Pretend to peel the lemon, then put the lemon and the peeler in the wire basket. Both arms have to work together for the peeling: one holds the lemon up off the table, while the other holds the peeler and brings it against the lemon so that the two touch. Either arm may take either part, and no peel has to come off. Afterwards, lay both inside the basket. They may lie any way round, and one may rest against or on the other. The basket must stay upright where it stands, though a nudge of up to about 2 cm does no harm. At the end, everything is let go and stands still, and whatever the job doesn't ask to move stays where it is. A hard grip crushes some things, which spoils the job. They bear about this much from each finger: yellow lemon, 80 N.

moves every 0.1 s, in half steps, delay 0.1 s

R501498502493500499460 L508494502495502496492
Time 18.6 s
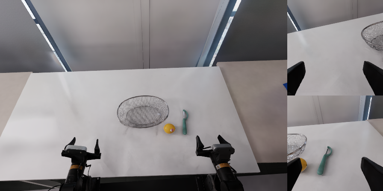C555 R571689319492527596599509506100 L427691317496532595598520497100

R500496504488502499460 L514488504491506491492
R500490509477502499467 L526476511484510483500
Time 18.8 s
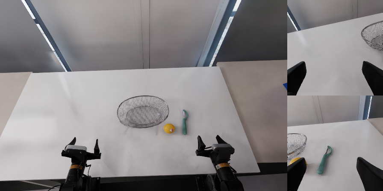C555 R571690319492529595599510506075 L427691317496533594598520497095

R501484515471502497487 L537468514479512477500
R503484523462504497500 L550462526472514472500
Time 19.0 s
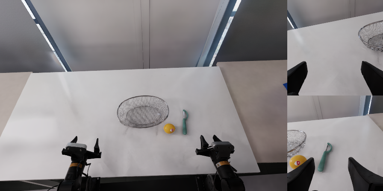C555 R571690320492536593599510505054 L429689318500538593598516493093

R504486532458504498500 L561460533464514471500
R504490537458504498500 L571464539463512472500
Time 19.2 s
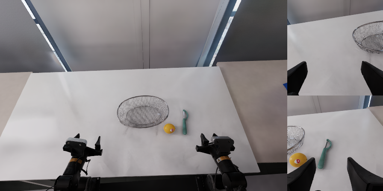C555 R571689322492546588599510503053 L433686320506545589599509488093

R505494538461504498500 L574470542462510475500
R505498531468504499500 L560478536470504482500
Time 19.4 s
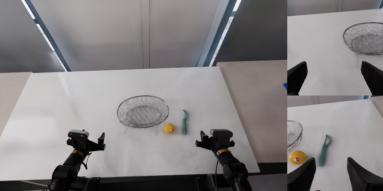C555 R571688324493557582599510502053 L439682323515553583599499483093

R505502531470504500500 L560486536472502490500
R506506533470502500500 L568492539473502492500
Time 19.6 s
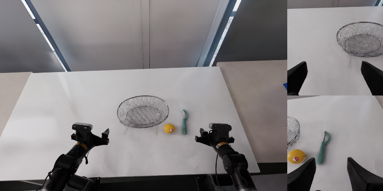C555 R571688327494565576600510500053 L444680327519559578598493482093

R505508536470502500500 L574492542471500493500
R503504528479502500500 L553494531479500495500
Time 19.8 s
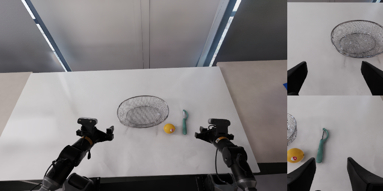C555 R571689329494571570600510498053 L450680330521565573598489482093

R503508528479502500500 L557500526480500497500
R505512531478502501500 L566506526479500500500
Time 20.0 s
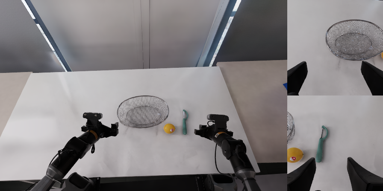C555 R571690332494575566599510497053 L454679333522569569598486483093

R506514537473502501500 L580508530477498499500
R506510528479502500500 L561506524484498500500
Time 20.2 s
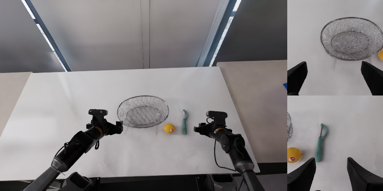C555 R571691334495580560599510496053 L460680335522573565597485483093

R504510525482502500500 L560512520485498501500
R504516525482502500500 L568516518485498501500
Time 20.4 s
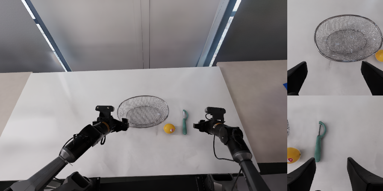C555 R571693336495584554599509495053 L466681337522576561598484485093

R505516527482502500500 L580518519483498502500
R505510522487502500500 L562514514488498502500
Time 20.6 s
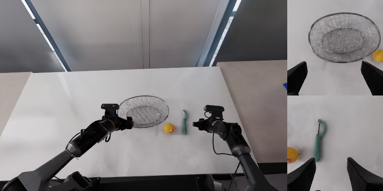C555 R571694338495586550599509495053 L471682339521579558598484486093

R507508517489502501500 L562518510488498504500
R506508515489502501500 L568522509489496506500
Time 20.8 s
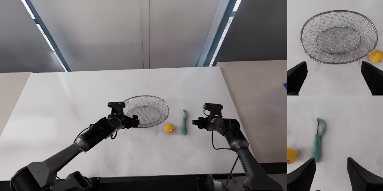C555 R572695340495588547599509494053 L477683340521581555598484487093

R506510515489502501500 L579528508488496507500
R505506513491500500500 L562522506492496506500
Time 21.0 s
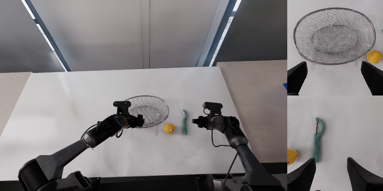C555 R572696341495590544599509493053 L483685341520583552598484488093

R503502510 L562524501492496506500
R503498505 L567528498493496508500
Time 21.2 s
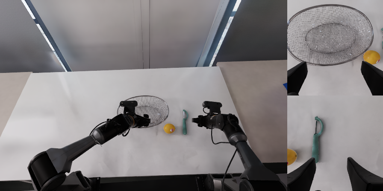C555 R572697342495591542599509493053 L488687342518584550598485490093

R502498504 L578532497493496508500
R502498504 L559526496494496506500
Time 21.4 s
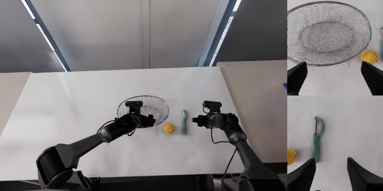C555 R572697342495591541599509493053 L494690342516586549599487491093

R502498504 L557528492495496507500
R504498503 L562532489495494507500
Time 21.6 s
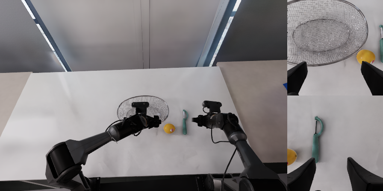C555 R572697342495591541599509493053 L500692342514587548599488492093

L574538486496494509500
L555530489498496508500
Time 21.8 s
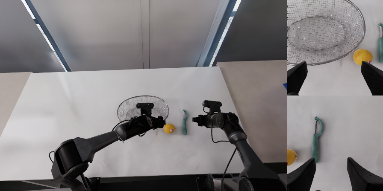C555 R572697342495591541599509493053 L505695341512588547599490493093

L553530485498494508500
L559532482498494510500
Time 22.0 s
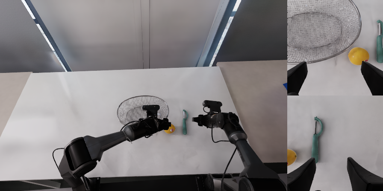C555 R572697342495591541599509493053 L510698340510588546599492495093

L564536480498492510500
L549530481498494508500
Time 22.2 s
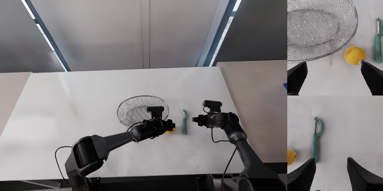C555 R572697342495591541599509493053 L516700339508589545600493496093

L539526484499494507500
L533520485499496507500
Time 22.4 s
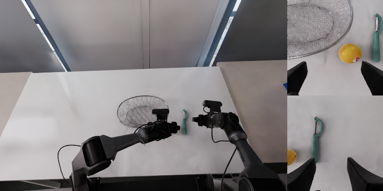C555 R572697342495591541599509493053 L520703337505589545600495498093

L530518484502496508500
L526516486501496506500
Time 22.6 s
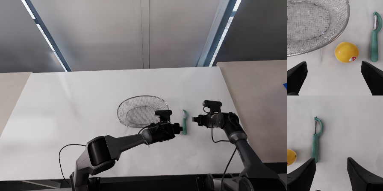C555 R572697342495591541599509493053 L523705336504589545600496499093

L518514488501496506500
L513510491501496506500
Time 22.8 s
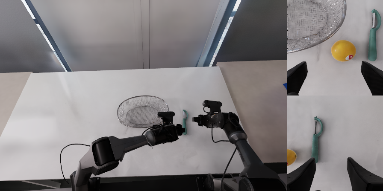C555 R572697342495591541599509493053 L525706335503589545600497500093

L511508492501496506500
L511506492499498507500
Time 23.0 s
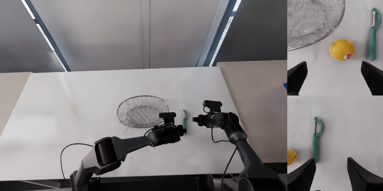C555 R572697342495591541599509493053 L527707335502589545600498501093

L513506491499498507500
L513506491499498507500
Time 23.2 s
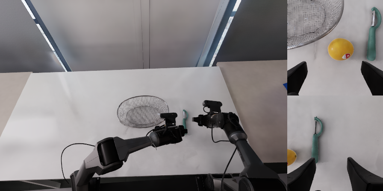C555 R572697342495591541599509493053 L528707335500589545600499501093

L510506490
L504504491
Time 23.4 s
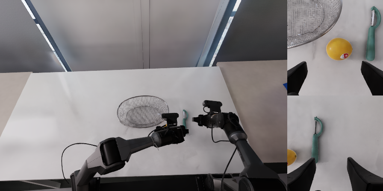C555 R572697342495591541599509493053 L529708334499589545600500502093

L501502493
L499502494
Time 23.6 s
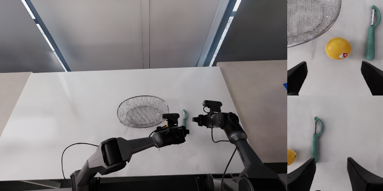C555 R572697342495591541599509493053 L529708334498589545600501502093

L501502493
L501502493
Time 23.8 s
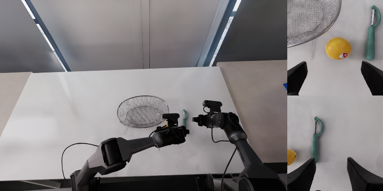C555 R572697342495591541599509493053 L529708334498589545600501502093

L500502496
hold
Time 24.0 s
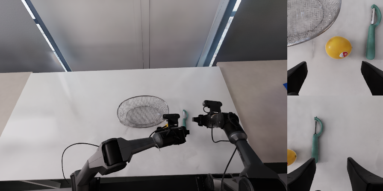C555 R572697342495591541599509493053 L529708334498589545600502502093

hold
hold
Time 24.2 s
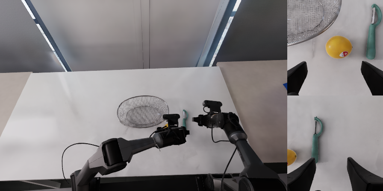C555 R572697342495591541599509493053 L529708333497589545600502502093

R504494507496502502500 L507512512
R508488516494502501500 L513526525
R511484517491500500500 L514544535
